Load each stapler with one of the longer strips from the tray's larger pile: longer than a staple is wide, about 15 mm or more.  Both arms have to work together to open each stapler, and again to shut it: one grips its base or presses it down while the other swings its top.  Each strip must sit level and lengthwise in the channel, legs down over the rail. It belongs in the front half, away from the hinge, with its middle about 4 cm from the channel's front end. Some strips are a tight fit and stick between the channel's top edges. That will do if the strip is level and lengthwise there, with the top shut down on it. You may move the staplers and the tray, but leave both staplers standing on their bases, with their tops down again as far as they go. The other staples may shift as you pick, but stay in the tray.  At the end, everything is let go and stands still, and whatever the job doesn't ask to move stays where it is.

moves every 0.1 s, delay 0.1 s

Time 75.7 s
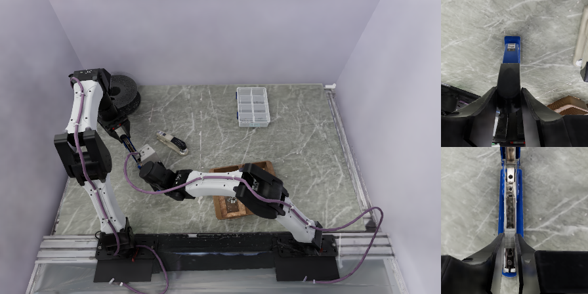C559 R438727357443557559571499570012 L419704383501600494571503570027

R497495501 L498500500
R497498501 L503500498
R497502501 L503500498
R497502501 L503500498
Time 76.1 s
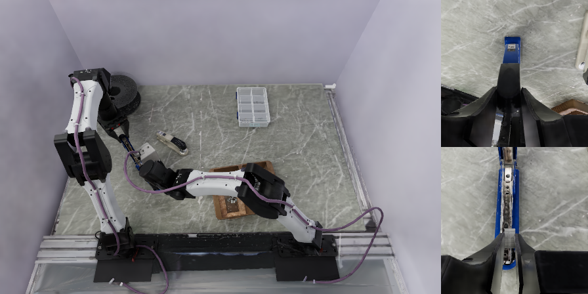C559 R438724357442556559571500570012 L418704383498600495572505569027

R498503501 L503500498
R498503501 L503500498
R497503501 L503500498
R498503501 L503500498
R499504501 L503500498
R499504501 L503500498
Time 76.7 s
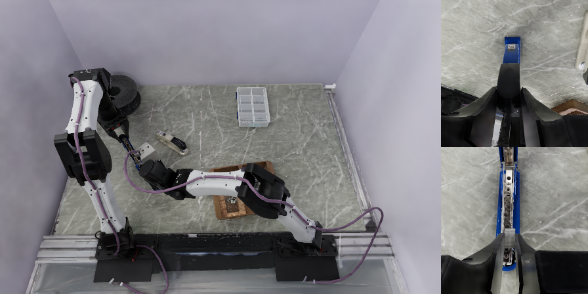C559 R438724358441555559571501570012 L418704383498600495572505569027

R500505500 L503500498
R500505500 L503500498
R500505500 L503500498
R500505500 L503500499
R500505500 L503500499
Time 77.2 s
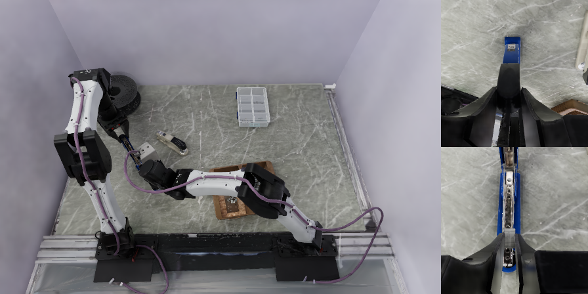C559 R437724358441555559571501570012 L418704383498600495572505569027

R500504500 L502500499
R500502500 L502500499
hold
hold
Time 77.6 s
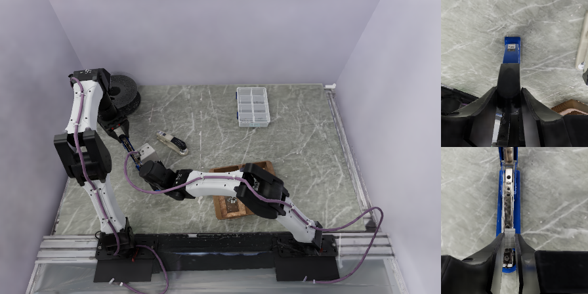C559 R438725358442556559571500570012 L418704383498600495572505569027

hold
R498499501
R496500502
R495502502
R495504502
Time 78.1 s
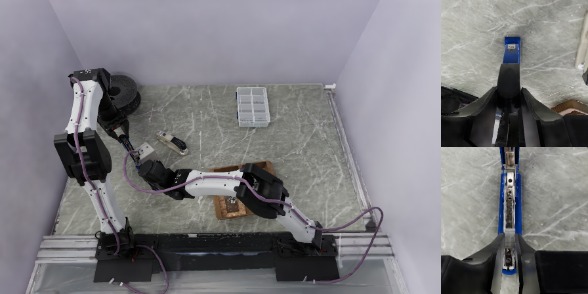C559 R436724358441555559571501570012 L418704383498600495572505570027

R498505501
R500504500
R502503500
R503503500
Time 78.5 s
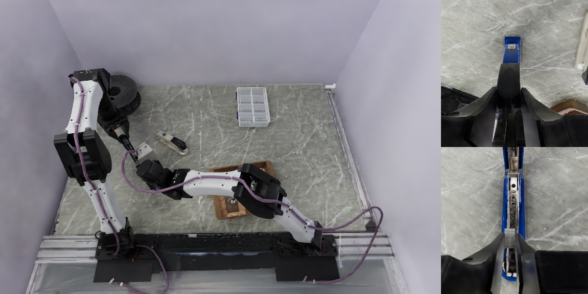C559 R435725358441554560571501570012 L418704383499600495572504570027

R503503500
R503503499
R503503499
R502503499
R502502499
R502502500
hold
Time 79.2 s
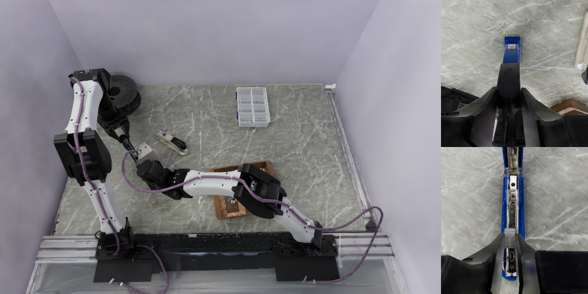C559 R435725358441555559571500570012 L418704383499600495571504570027

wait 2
L500502501
L500505501
L500505501
L500504499
L500504499
L500504499
L500504499
L500504499
L500504499
L500504500
